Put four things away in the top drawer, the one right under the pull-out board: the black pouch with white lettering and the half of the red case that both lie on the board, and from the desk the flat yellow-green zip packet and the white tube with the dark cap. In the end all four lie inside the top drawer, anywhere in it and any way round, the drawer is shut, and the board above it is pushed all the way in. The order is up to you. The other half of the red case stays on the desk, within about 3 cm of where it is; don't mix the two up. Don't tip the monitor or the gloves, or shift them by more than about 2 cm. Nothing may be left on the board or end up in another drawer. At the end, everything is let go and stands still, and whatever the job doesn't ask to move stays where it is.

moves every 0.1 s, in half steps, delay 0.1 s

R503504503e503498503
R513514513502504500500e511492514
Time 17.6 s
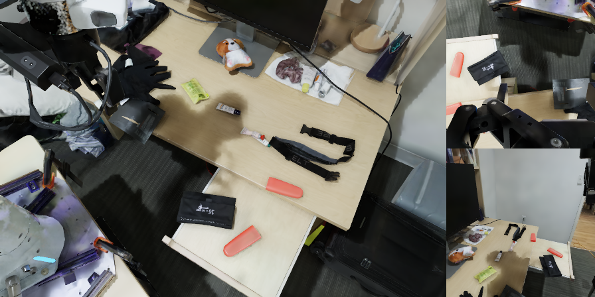C563 R441624337492599486420502559087e358552266

R531532526504510501500e523482529
R551556543507516503500e541470552
R570582555509524504500e560460574
R588606560510530506500e581456594
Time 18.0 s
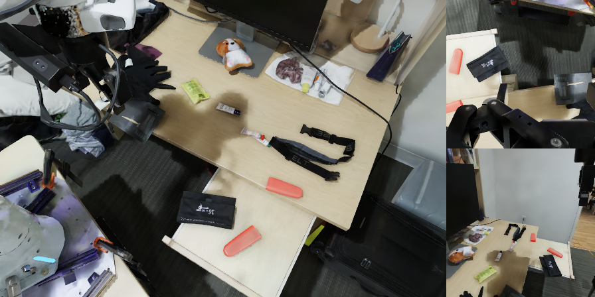C563 R446629341492599490422501563087e362550270

R602628560510536506500e601456608
R613650554510542506500e619460616
R619668544510548506500e637470622
R622684529509554504500e651484621
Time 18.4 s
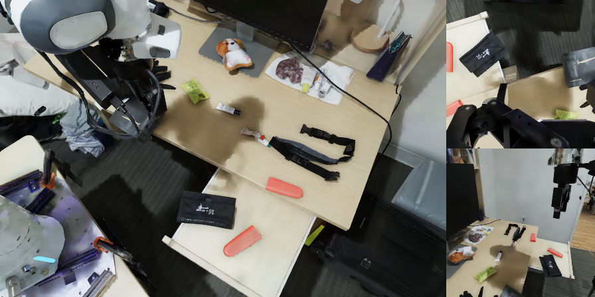C563 R461649349490599498435495576087e375545284

R622698511509558502500e663500618
R615706490506562501500e671516610
R605712467504564499500e675534601
R592712446500564498500e675550589
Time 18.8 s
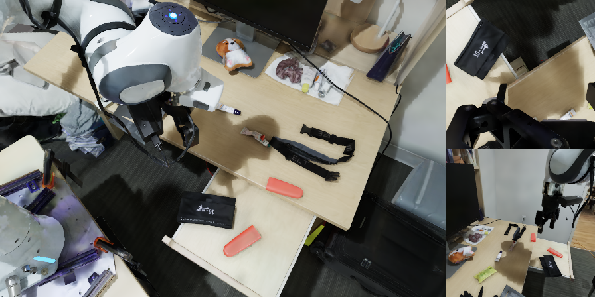C563 R479682348491599505464492593087e400546300

R577708427497562495500e670564575
R560698414494560493500e660574561
R543684410492556494500e647580548
R526664410492550494500e629582536
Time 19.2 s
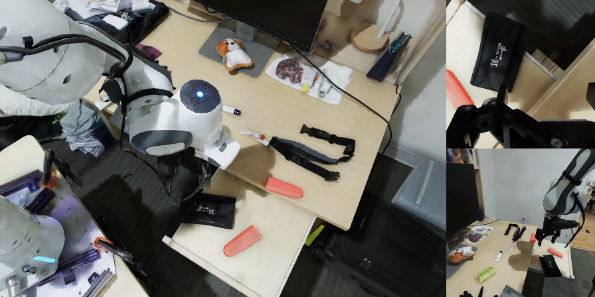C563 R486708335495600504489495599087e419553309

R515640416492544494500e611580526
R510614428494538493500e590572516
R507586443494530493500e570558510
R508558465497520495500e546542506
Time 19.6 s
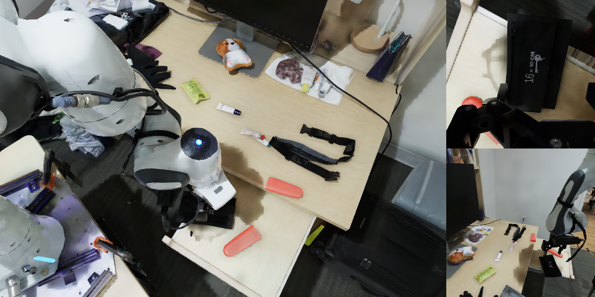C563 R486728321498600500510500600087e434564313

R511530487499512496500e527524502
R515512501501508496500
R516502507501506496500
R514500507501506498500
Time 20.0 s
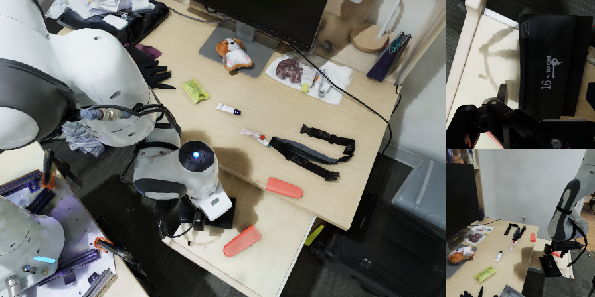C563 R486731319499600499512501599087e438567313

R512500506
R510502506
R507502504
R505502503
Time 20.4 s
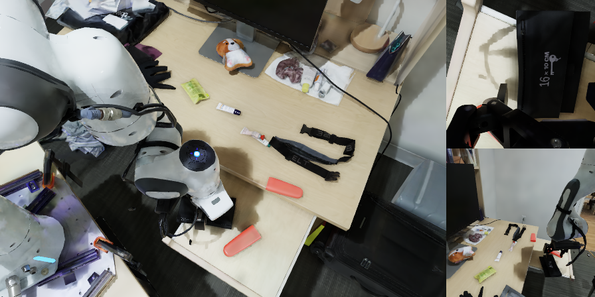C563 R487731320499600500514501599087e438567313

R502504501
hold
hold
hold
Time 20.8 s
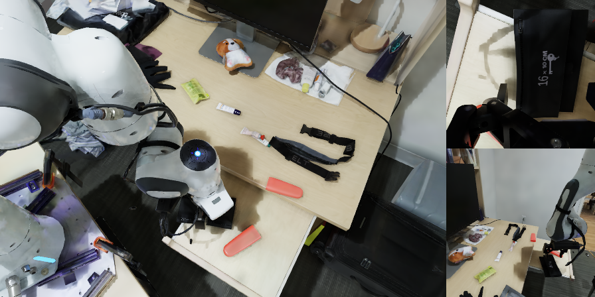C563 R488731320499600500515500599087e438567313

hold
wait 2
R500528500
R500558500
R500562498500498500500
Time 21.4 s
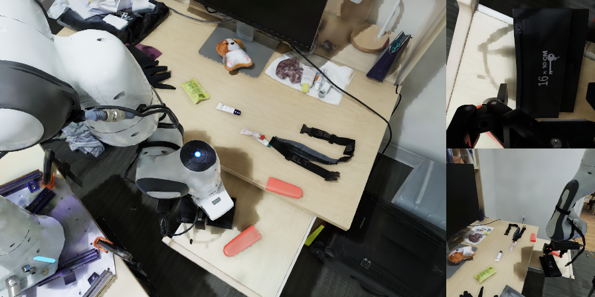C563 R488733320500600500515500599087e440569313

R501580496
R503590497
R506574499
R508560498
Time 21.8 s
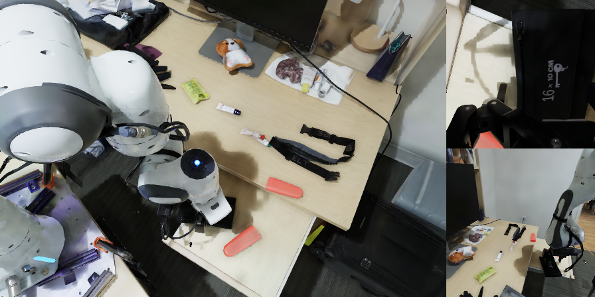C563 R487745320499600500516500599087e447578314

R508544498
R508526500501494498500
R506516499501494498500
R506508499500494500500
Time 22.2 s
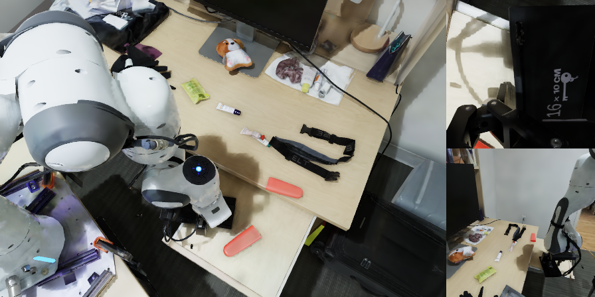C563 R487750320500600500516500599087e451583314

R503502497
R503500497500494500460
R501500498500494500460
R499500496498494500460
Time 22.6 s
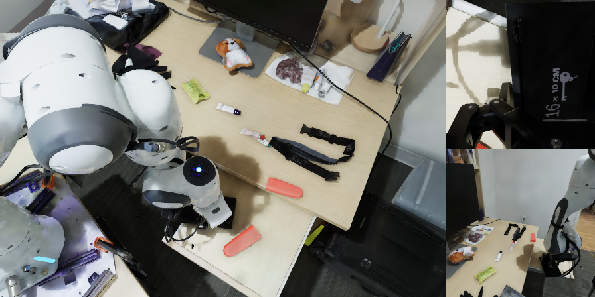C563 R489749321501600501515499599075e451583314

R494506491499496502460
R488510493499496504460
R488510493499496504460
R488510493499496504460
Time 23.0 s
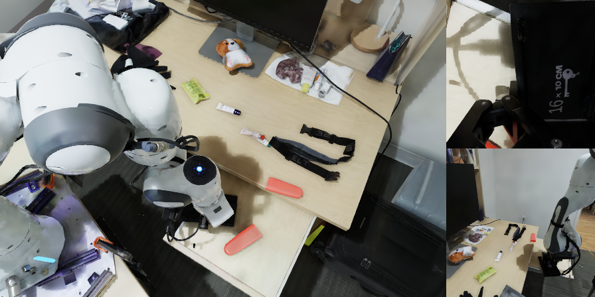C563 R489749321502600501514499599067e451583313

R488510493
R488510493
R488510493
R488510493
R488464493
R488418493
R488372493
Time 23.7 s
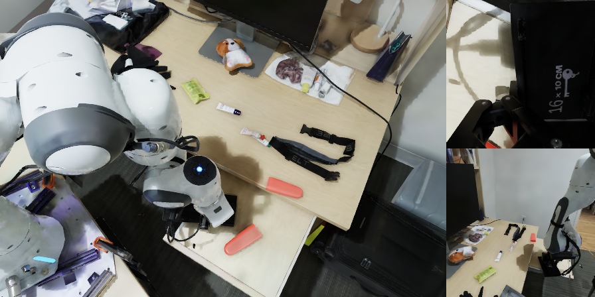C563 R489748320500600501513499599067e449580313

R493330496
R492350502
R487388505
R480432503
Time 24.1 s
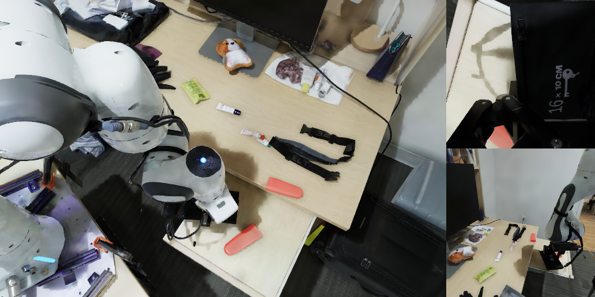C563 R490732320500600501512499599067e441570313

R481462498
R485476497
R491478498
R497476503
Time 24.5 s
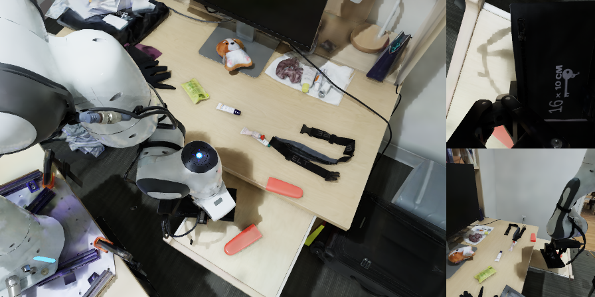C563 R488730319499600500512500599067e437566312

R499478504
R499484502
R498492500
hold
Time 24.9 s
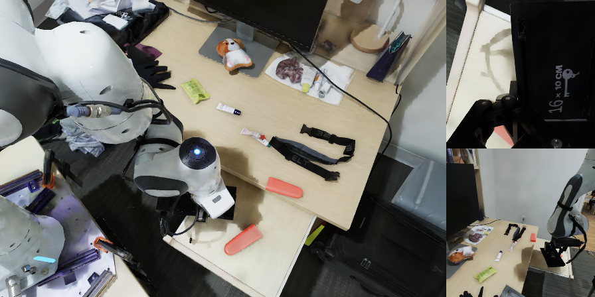C563 R488727320500600501513499599067e435564312

R500504498
R502506500
R502506500
R504506499
